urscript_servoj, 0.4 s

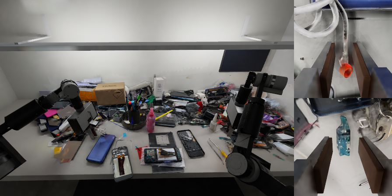R joints 161 -103 -58 -74 -47 130 72, 649 -419 51, 0 0 -100, -96 29 0, 24. L joints -150 -77 143 -82 -63 103 46, 665 275 17, -4 -20 -98, -98 20 0, 17. Torso joints 474. Base. Camera 127 1 557, 86 -1 -50, -1 -100 0
servoj([2.8030, -1.7900, -1.0155, -1.2951, -0.8256, 2.2742, 1.2546]) # right
rq_move(171) # right
servoj([-2.6134, -1.3502, 2.4988, -1.4363, -1.1040, 1.7963, 0.7977]) # left
rq_move(198) # left
set_torso([0.474])
set_base([0.000, 0.000, 0.0000])

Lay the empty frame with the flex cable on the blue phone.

rq_move(174) # right
rq_move(241) # left
